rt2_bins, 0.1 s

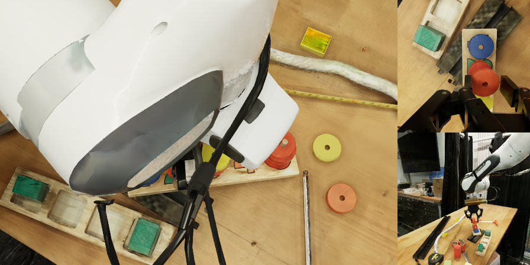R 554 -26 90, -14 1 -99, 67 73 -9, 35. Camera 461 -134 677, 20 17 -96, 64 -76 0

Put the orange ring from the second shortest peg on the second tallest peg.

0 134 124 132 128 127 128 183
